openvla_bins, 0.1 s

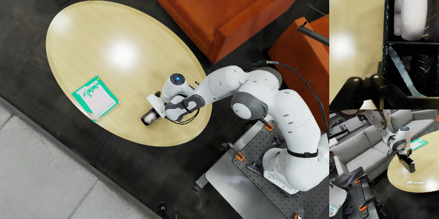R -19 -2 1487, -24 40 88, -63 -76 17, 70. Camera 1536, 0 -22 -97

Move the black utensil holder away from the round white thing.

129 126 122 128 129 127 86
